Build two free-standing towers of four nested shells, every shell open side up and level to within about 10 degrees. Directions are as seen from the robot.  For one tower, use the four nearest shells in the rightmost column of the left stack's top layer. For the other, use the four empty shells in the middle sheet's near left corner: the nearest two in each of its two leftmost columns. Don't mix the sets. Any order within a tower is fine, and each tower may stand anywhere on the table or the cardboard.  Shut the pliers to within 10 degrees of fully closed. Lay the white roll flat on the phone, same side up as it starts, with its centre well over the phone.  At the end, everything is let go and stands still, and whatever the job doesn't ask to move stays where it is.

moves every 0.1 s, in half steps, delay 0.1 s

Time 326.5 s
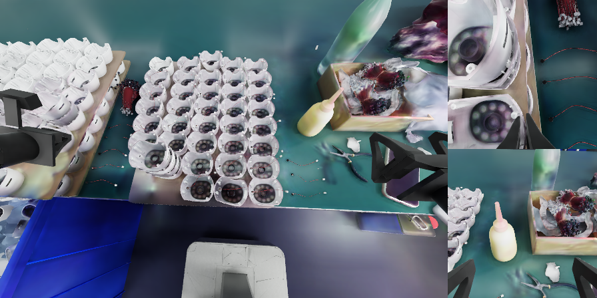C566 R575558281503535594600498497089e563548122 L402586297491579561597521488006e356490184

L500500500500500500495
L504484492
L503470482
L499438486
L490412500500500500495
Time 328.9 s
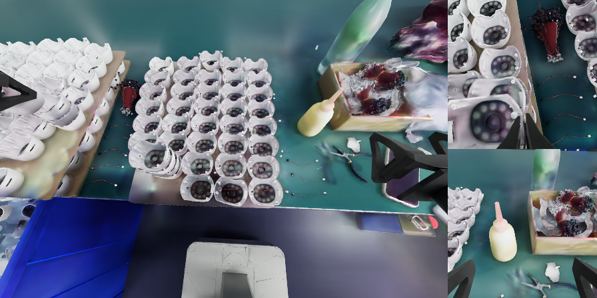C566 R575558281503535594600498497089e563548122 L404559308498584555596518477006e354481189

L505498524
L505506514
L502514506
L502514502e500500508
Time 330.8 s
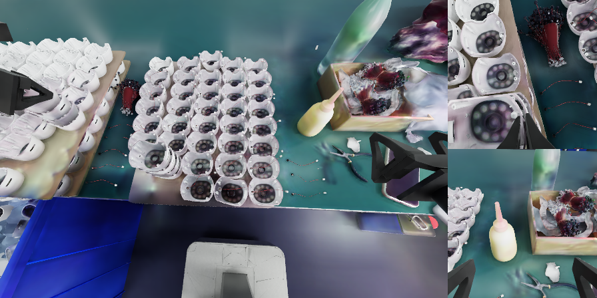C566 R575558281503535594600498497089e563548122 L404566312502584554594517470006e356486192

L498506498500500502517
L498502500500500502517
L498502498498500500513e498492504
L500504498e498490504
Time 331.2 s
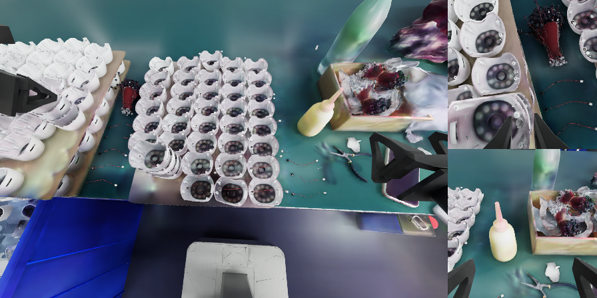C566 R575558281503535594600498497089e563548122 L404567312502584554594518470020e356486192

hold
L496492506
hold
L502504496
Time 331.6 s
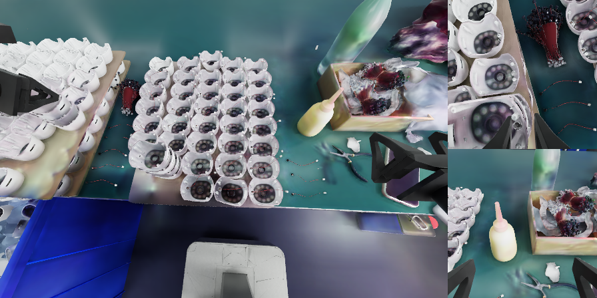C566 R575558281503535594600498497089e563548122 L404567313502584554594517470021e356486192

L502504496
hold
hold
hold
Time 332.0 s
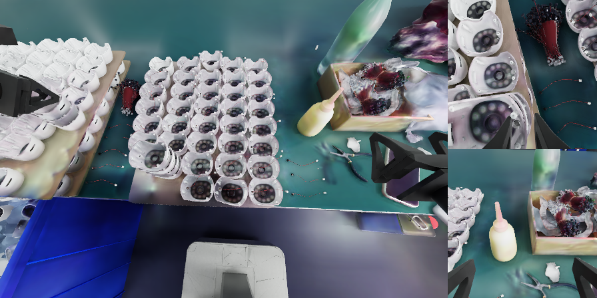C566 R575558281503535594600498497089e563548122 L405567312502584554594517470021e356486192

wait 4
R504508502496494498495 L500488498
R506516504492490496495 L500474496
R514528507486480493500 L500460492
R521536511483474489500 L500450492
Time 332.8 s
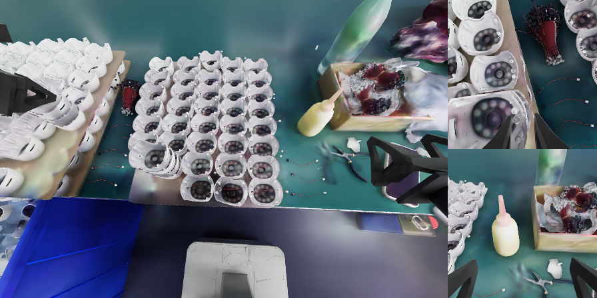C566 R575561281498539592600498503084e568548123 L405565312502585553594516470021e355483192

R525536515483472487500 L506464466
R525536513481472487500 L513480439
R516524509488482491500 L511496443
R519524511488480491500 L508504450
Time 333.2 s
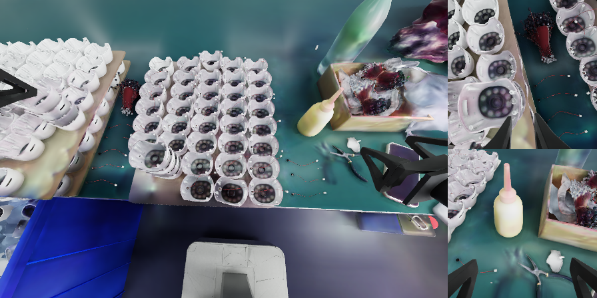C566 R578569282485551585597492523084e586548128 L407557305502584554594517470021e352474189

R517538511482474491500 L508500454
R519544513477468489500 L508500466
R535540518479470485500 L499502484
R531538518481468485500 L494502500
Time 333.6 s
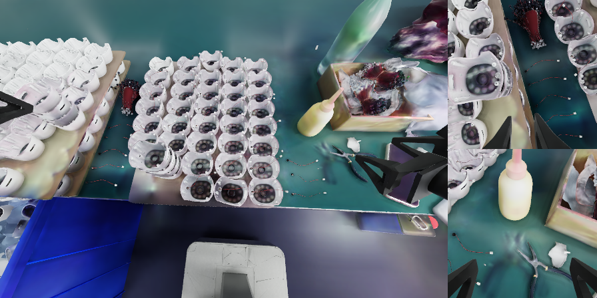C566 R581578283473563573591491541084e602545135 L408557297502585553594516470021e350467187

R525540517479468487500
R531540514479470487500
R535538518481470485500
R533534518481472485500
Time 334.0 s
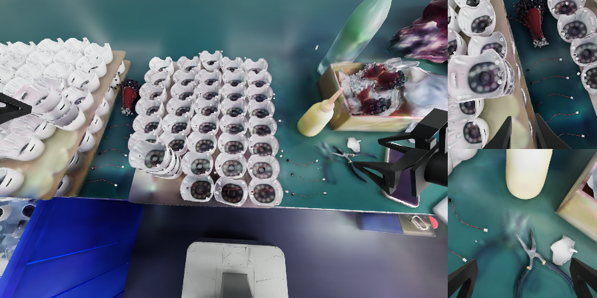C566 R584587285463575555578493562084e620540148 L408557297502585553594517470021e350466187

R529528519485474487500
R527516519490482491500
R523514515492486492500
R517514513492488494500
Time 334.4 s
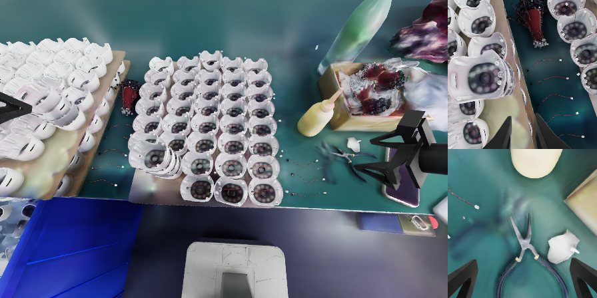C566 R588593286461583539566496575084e631534159 L408557297502585553594517470021e350467187

R512512509494488494500
R513506511496490494500
R512506509496492496500
R510508509496492496500
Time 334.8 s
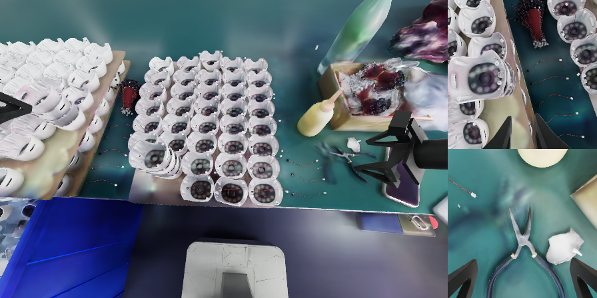C566 R589596287461586532561498579084e633532164 L408557297502585553594517470021e350467187

R510510507494490496500
R508506508496492496500
R511498511
R506496508
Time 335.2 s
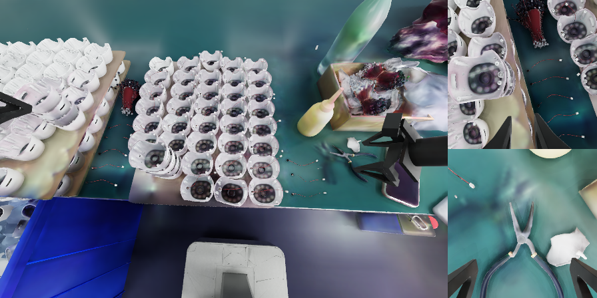C566 R590599287461588526556500583084e635531169 L408557297502585553594517470021e350467187

R502498504
R502498502
R502498502
hold
R504502500500506500506
R504504498500512500506
R506508494500516500500
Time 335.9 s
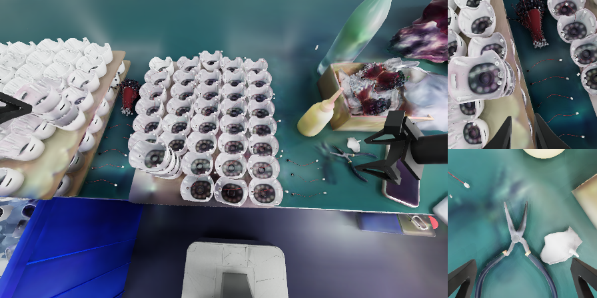C566 R592598289463588528557499582087e635531169 L408557297502585553594517470021e350467187

R501516484498516502500
R489520479498514504500
R491518482498514504500
R493516488498508502500
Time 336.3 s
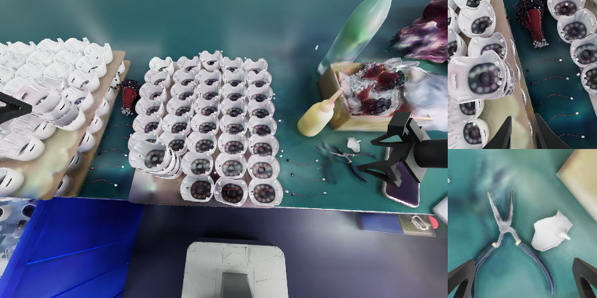C566 R595600288466589532566498575089e633533165 L408557297502585553594517470021e350467187

R496516494
R498516498
R496516498
R496518498
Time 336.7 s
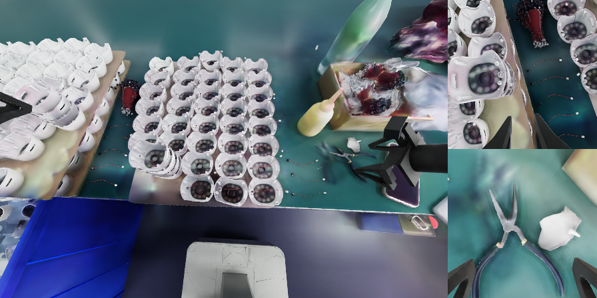C566 R594602287466588532568499574089e631534164 L408557297502585553594517470021e350467187

R498520496
R500520498
R500518500
R500500500
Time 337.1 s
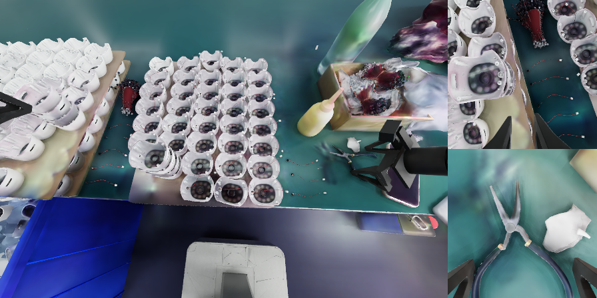C566 R593605286465588532567500574089e631535164 L408557297502585553594517470021e350467187

R500500500500500500500
hold
hold
hold
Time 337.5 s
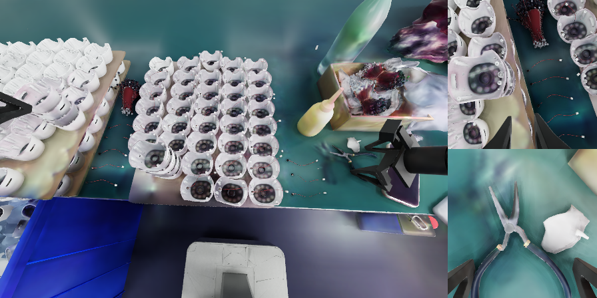C566 R594605286466588532567499574089e631535164 L408557297502585553594517470021e350467187

R496500496
R494496492
R496494496500500500495
R498496498500500500495
R498500498500500500492
R498500498500500500492
R500500498500500500492
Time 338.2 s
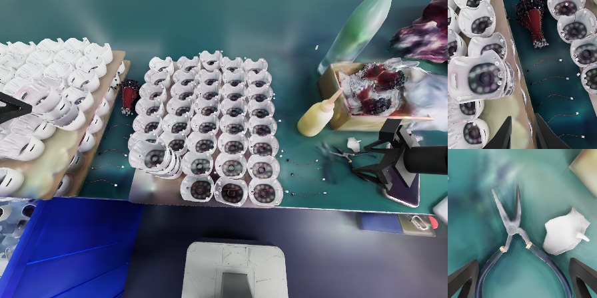C566 R593604286465588532567500574080e631535164 L408557297502585553594517470021e350467187

R502502498500500500492
R500502500500500500492
R498500500500500500492
R500500500500500500492
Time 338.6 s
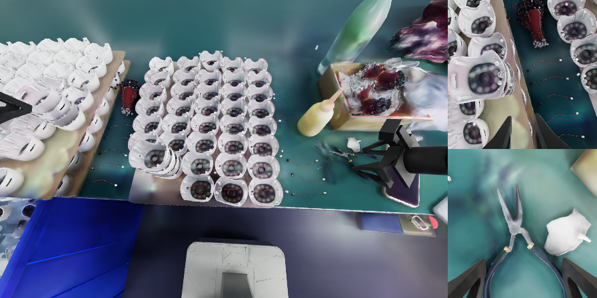C566 R593604286465588532567499574068e631535164 L408557297502585553594517470021e350467187

R500500500500500500492
R500500500500500500492
R500500500500500500492
R500500500500500500492
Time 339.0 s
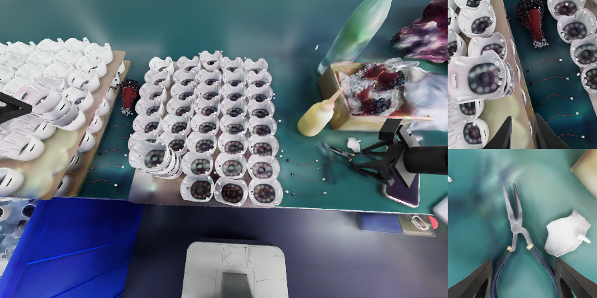C566 R592604286465588532567499574055e631535164 L408557297502585553594517470021e350467187

R500500500500500500492
R500500500500500500492
R500500500500500500492
R500500500500500500492
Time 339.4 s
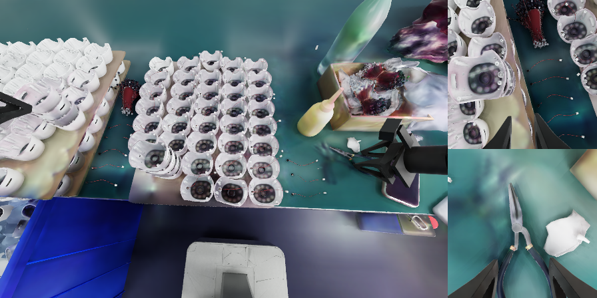C566 R592604286465588532567499574046e631535164 L408557297502585553594517470021e350467187

R500500500500500500495
R500500500500500500495
R500500498500500500506
hold
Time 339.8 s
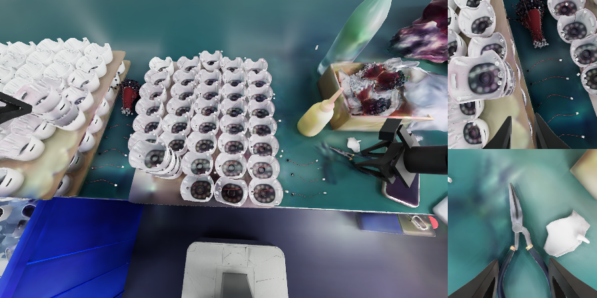C566 R592604286465588533567499574046e631535164 L408557297502585553594517470021e350467187

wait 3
R500502500498500500515
R500502500498500500515
R502498502500500500510
hold
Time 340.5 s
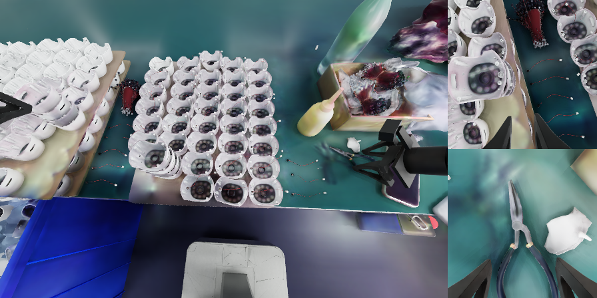C566 R593604286465588532567500574059e631535164 L408557297502585553594517470021e350467187

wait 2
R502474500
R506448498500498500500
R520450495502488500517
R542468490502480496517
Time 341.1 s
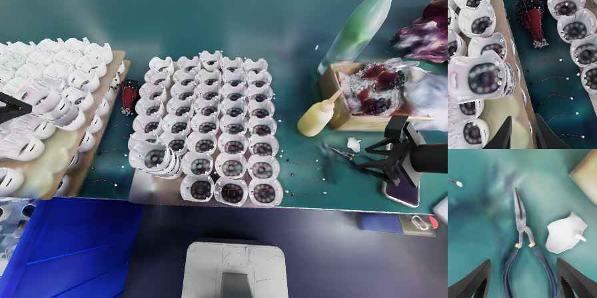C566 R592598286464588531566500575063e633533164 L408557297502585553594517470021e350467187

R563486479498472494510
R573488474498468494500
R555494485500480494500
R555492485500478494500
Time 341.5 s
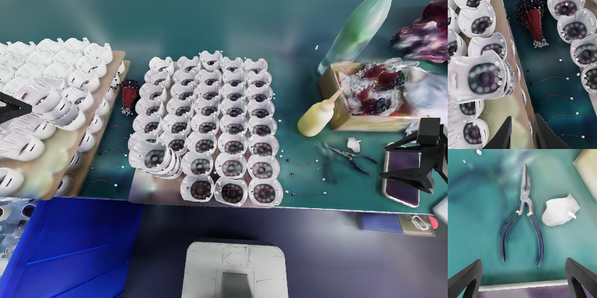C566 R600595282460588524551500586076e642524164 L408557297502585553594517470021e350467187

R561490479500468496500
R545494482500478496500
R561490487500480492500
R565486481502470494500
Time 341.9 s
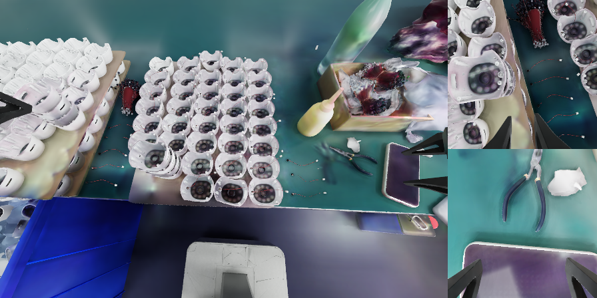C566 R611594277459590516535499594076e649516165 L408557297502585553594517470021e350467187

R549490484500476496500
R559492485500478494500
R563488481500468496500
R547492486500478496500
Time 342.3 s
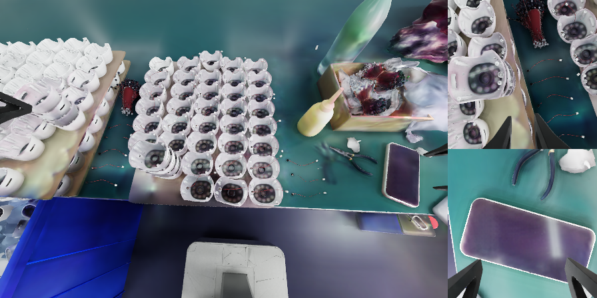C566 R622592274458591509515497599076e654508166 L408557297502585553594517470021e350467187

R553492485500478494500
R561488481500470494500
R549488488500478496500
R558488489500478496500
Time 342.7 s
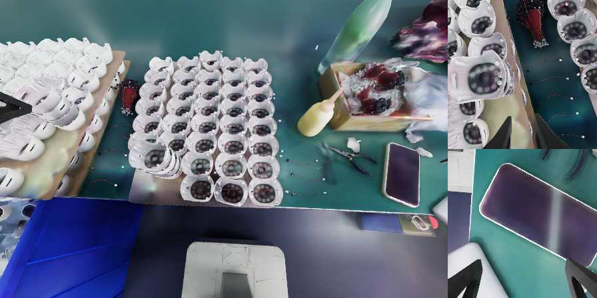C566 R631591269460592500496498600076e657504167 L408557297502585553594517470021e350467187

R561486481500468496500
R547488488500478496500
R553488485500480494500
R553488485502474496500
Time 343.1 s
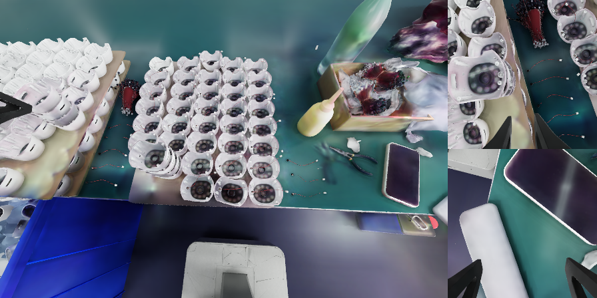C566 R641589266462592493479498598076e659499169 L408557297502585553594517470021e350467187

R547490484500476496500
R543490488500482496500
R536492490500484498500
R532494490500486498500
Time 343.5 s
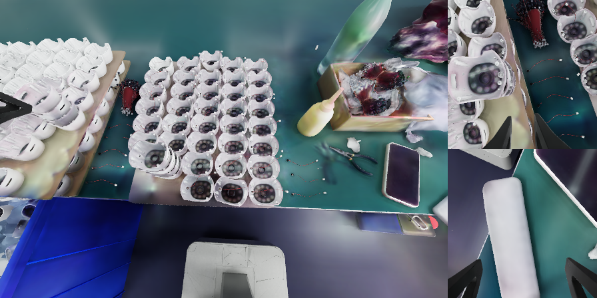C566 R650587263466593488463499593076e660496169 L408557297502585553594517470021e350467187

R526494495500488498500
R522494495500490498500
R514496497500494498500
R514496497500494498500
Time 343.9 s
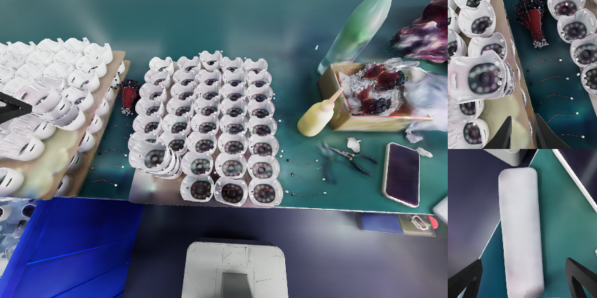C566 R654587262468593485456499590076e661495170 L408557297502585553594517470021e350467187

R516496495500494498500
R518496495500494498500
R518496495500494498500
R510498498
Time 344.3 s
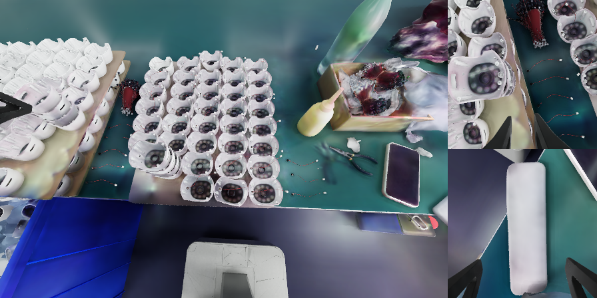C566 R656586261469594484452499588076e661494170 L408557297502585553594517470021e350467187

R504498500
hold
hold
R492524500
R484548499
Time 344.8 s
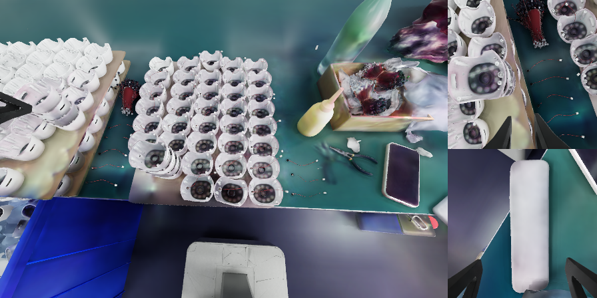C566 R658586260470594483451500587076e661494170 L408557297502585553594517470021e350467187

R486538501
R472542499
R480540501502498502500
R482538503
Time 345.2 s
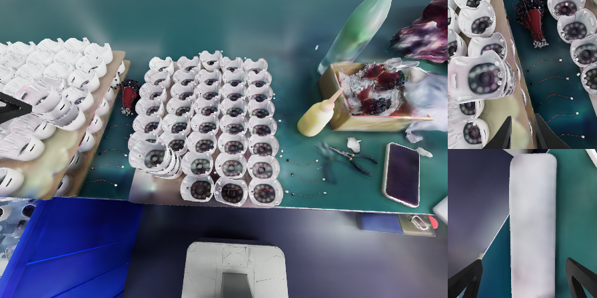C566 R656594260472594482450501587076e659499170 L408557297502585553594517470021e350467187

R484534503
R486528503
R488518503
R492514502e498502508
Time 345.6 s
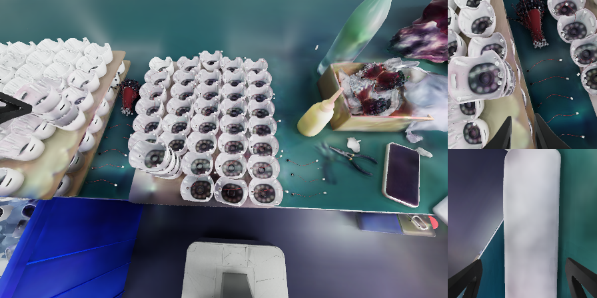C566 R654600260472594483450501587076e656504171 L408557297502585553594517470021e350467187

R496514504e498500510
R500512504
R500512506
R496514504
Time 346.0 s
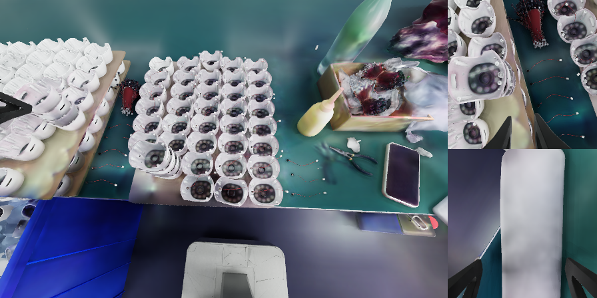C566 R654603259471594482450501587076e656505172 L408557297502585553594517470021e350467187

R494512502
R494508502500500502466
R496502502500500502466
R498500502500500500480
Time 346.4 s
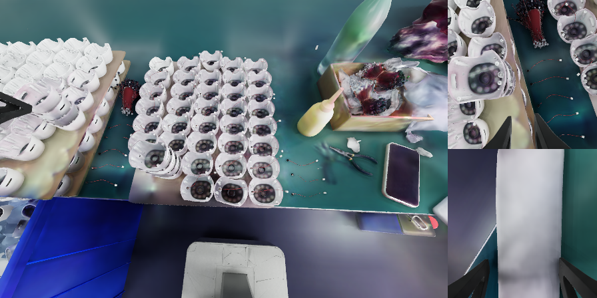C566 R654604260471594483450500587057e655506172 L408557297502585553594517470021e350467187

R498502498500500500492
R498502500500500500492
R498502500500500500492
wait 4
R498492498
R496484498
R484478491
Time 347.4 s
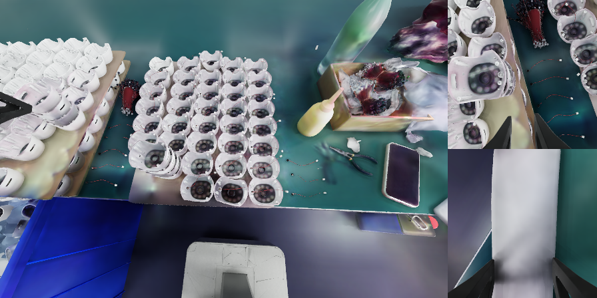C566 R653604260471594483450500587051e655505172 L408557297502585553594517470021e350467187

R469476484
R459466490
R448458505498498500490
R451470516500490502490
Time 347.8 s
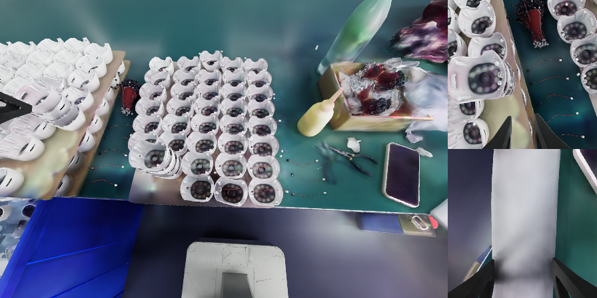C566 R645599258471594483450501587051e657502170 L408557297502585553594517470021e350467187

R465482526502484500490
R468492534502476500490
R456498540502470502490
R446502547502466502490
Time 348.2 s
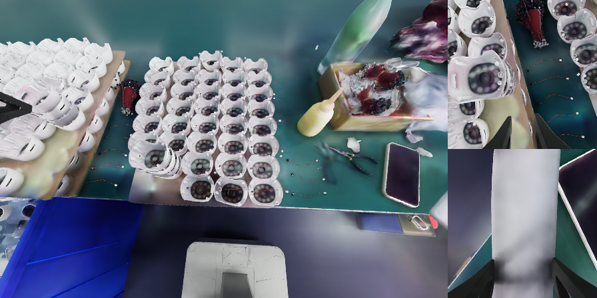C566 R639596262474594478439501579051e656504173 L408557297502585553594517470021e350467187

R448498551502466502490
R452494550504468502490e483516555
R462494544504474502490e491502551
R474492537502478500490
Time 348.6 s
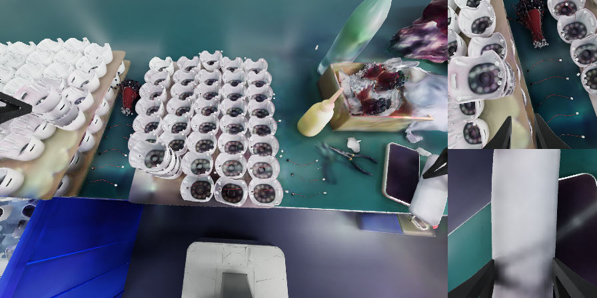C566 R626598269478593472422500562051e651512182 L408557297502585553594517470021e350467187

R490488537502484498490
R486492531502488500490
R485498519502488500490e505484528
R483500513502490500490e509476528
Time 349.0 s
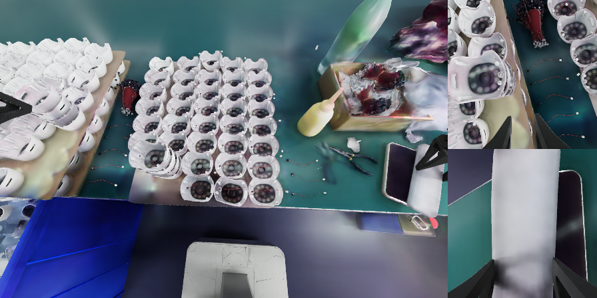C566 R624597274482594470415501553051e649512188 L408557297502585553594517470021e350467187

R495492516502492500490
R505482524504496500490
R501488520502494500490
R495498510500492500490e505484520
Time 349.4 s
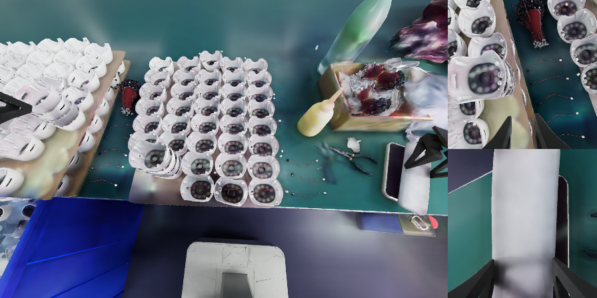C566 R621597276483594470412499548051e649511192 L408557297502585553594517470021e350467187

R494500508500494500490e507480520
R503490514
R507484516
R506490508
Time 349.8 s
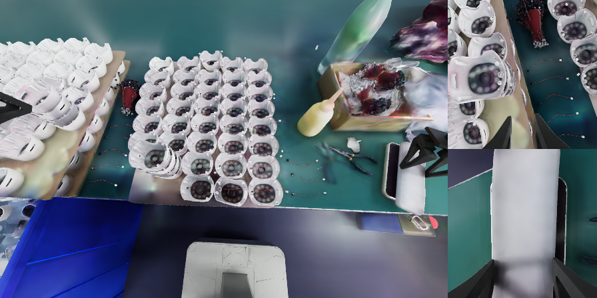C566 R619598277484594469411500545051e649509194 L408557297502585553594517470021e350467187

R506496500
hold
hold
hold
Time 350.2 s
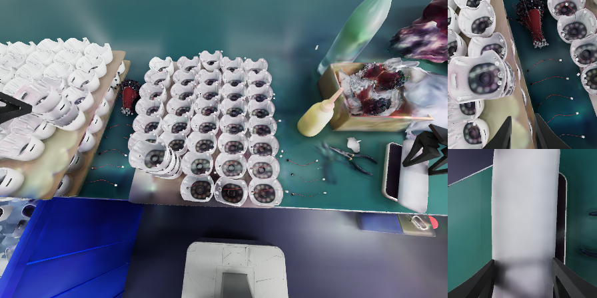C566 R620598277484594469411500545051e650509195 L408557297502585553594517470021e350467187

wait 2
R496506502
R490512502
R488514505
R488514503e499496512
R486512503e501492514
R496506508
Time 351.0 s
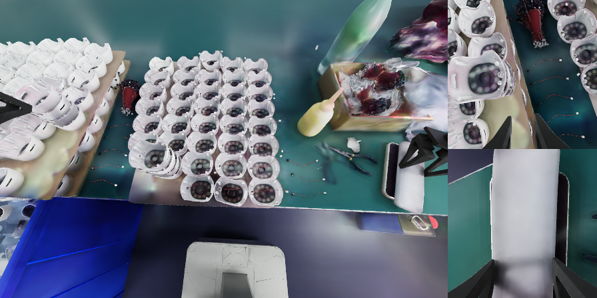C566 R619600277485594468410500545051e650509195 L408557297502585553594517470021e350467187

R497508510
R498510502500500498518
R496506500500500500518
R496504500500500500513
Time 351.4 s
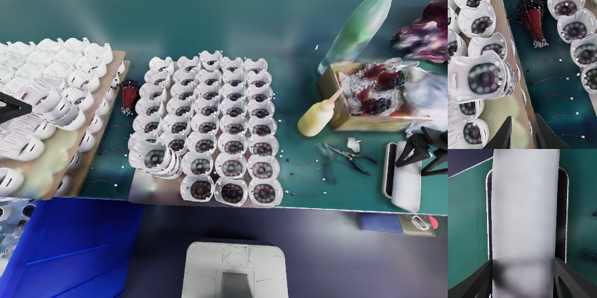C566 R619601278485594469411500545060e649509196 L408557297502585553594517470021e350467187

R496504500
hold
hold
hold
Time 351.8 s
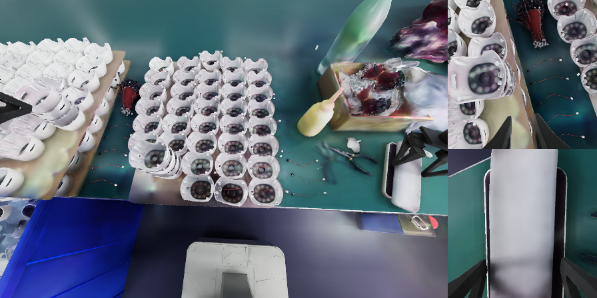C566 R619601278485594469410500545067e649509197 L408557297502585553594517470021e350467187

hold
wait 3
R500482500
R500464500
R500438500
